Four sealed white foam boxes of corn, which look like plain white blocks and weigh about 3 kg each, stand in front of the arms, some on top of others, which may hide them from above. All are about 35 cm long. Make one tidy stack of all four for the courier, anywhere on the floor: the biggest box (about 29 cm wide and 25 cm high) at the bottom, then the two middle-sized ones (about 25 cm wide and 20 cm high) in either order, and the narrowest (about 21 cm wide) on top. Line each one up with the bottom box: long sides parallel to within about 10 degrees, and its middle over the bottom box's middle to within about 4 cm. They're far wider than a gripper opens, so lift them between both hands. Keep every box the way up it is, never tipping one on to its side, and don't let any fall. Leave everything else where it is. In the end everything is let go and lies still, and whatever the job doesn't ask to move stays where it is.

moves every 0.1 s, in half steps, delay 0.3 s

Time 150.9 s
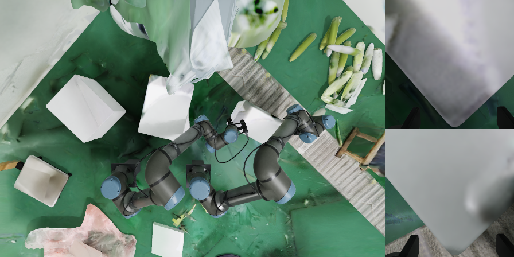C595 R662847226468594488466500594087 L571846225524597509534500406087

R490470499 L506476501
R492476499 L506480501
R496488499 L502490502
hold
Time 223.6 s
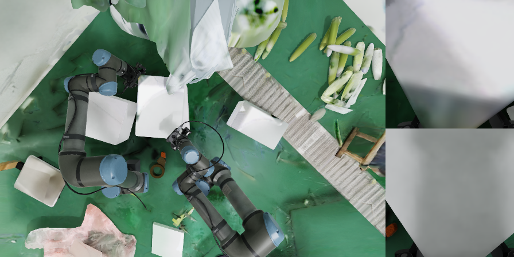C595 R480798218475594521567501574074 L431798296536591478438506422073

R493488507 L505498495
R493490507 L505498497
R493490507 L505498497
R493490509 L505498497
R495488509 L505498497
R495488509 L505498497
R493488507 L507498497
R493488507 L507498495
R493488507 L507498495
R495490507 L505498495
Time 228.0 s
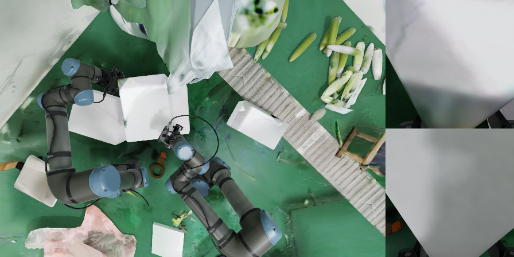C595 R470786222471594516551501586069 L406786290539591486455506411070

R491488507502496502490 L499496496
R489488507 L498496498
R489490507 L498496498
R489490505 L501496496
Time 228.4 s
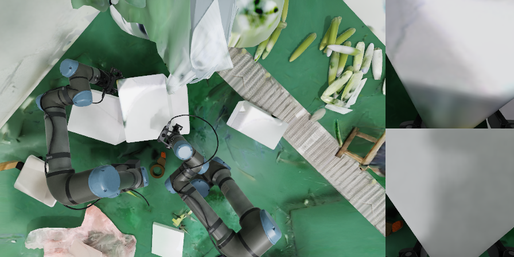C595 R470786222471594516551501586068 L404786289540591487456506410070

R489490507 L499496496498498500490
R491490507 L499496496
R491488507 L501498496
R491488507 L501498496
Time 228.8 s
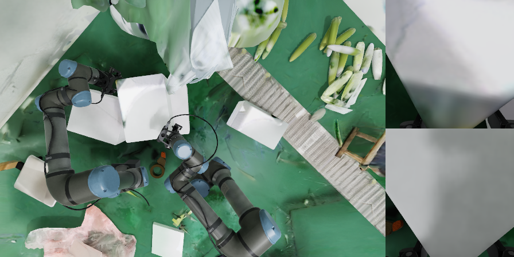C595 R469786222471595515550501587068 L403786289540591487456506410070

R491488507504498503490 L501498496
R489488507 L499496496
R489488507 L499496496500498498490
R489488507 L499498496
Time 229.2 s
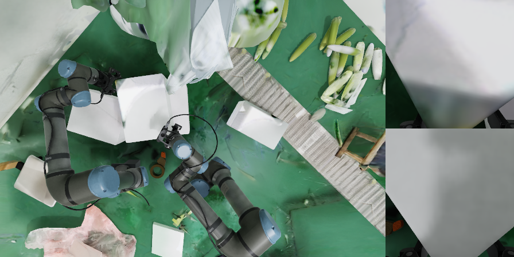C595 R469786222471595515549501587067 L403786289540591487457506410070

R491488509501498504490 L500498498
R491488509 L502498498
R491488507 L502498498
R491488507 L504498499
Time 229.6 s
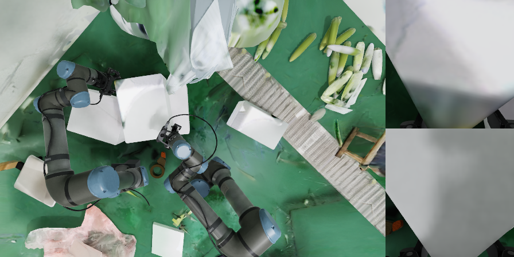C595 R469786222471595515549501587067 L402786288540591487458506410069

R491488507 L504498499
R491488507 L504496499
R491488507 L504496499
R491488507 L504498499
R491488507 L504498499
R491488507 L504498499
R491488507 L504498499
R491488507 L504498499
R491488507 L504498499
R491490507 L504498499
R491490507 L504498499
R491488507 L503498496
R489488507504498503490 L501496496500498500490
R487488506 L495496493
R487488508504496503490 L491496493
R484486510504494503490 L487498492498496498490
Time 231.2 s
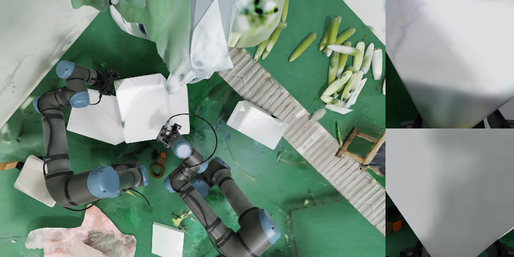C595 R469786223471595515548501588067 L401786288540591487458506409069

R482486510504494503490 L483498492498494498490
R478488511501494504490 L479498489500492498490
R478490511501492504490 L477496489500494500490
R478488513501492504490 L475496488500494500490
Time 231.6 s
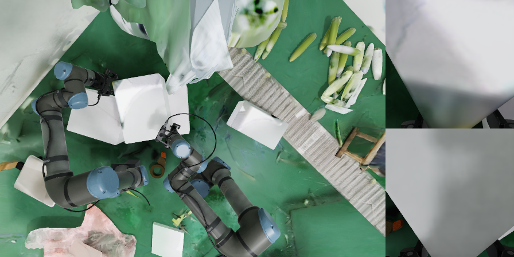C595 R467785223471595515546500589067 L398786287540591488460506408068

R476486513504492503490 L475498488498494500490
R476488513504494503490 L473500488500492498490
R476490515504492503490 L473500488500492498490
R478490515503492505490 L473498490500492498490
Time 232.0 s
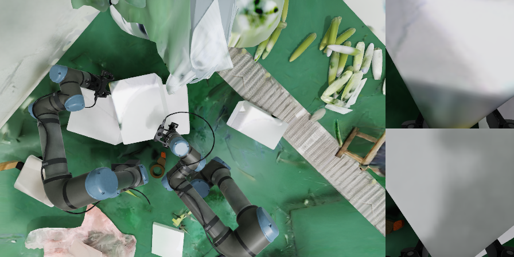C595 R465785224470595513542501591066 L393785285541591490464506407067

R478488515501492504490 L475496490500494500490
R478488515501492504490 L475498490500494500490
R478490515502492502490 L473498490500494500490
R475490517502492502490 L473500492500492498490
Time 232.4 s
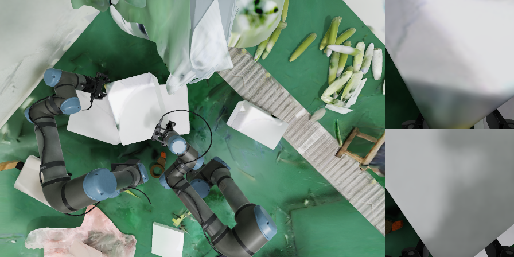C595 R462785226469594512538501593065 L387785284541591492469506405067

R475490519502492502490 L473498492500492498490
R475490519502492502490 L473498492500492498490
R477492519502492502490 L475498492500492498490
R477490519503492505490 L473498492500492498490
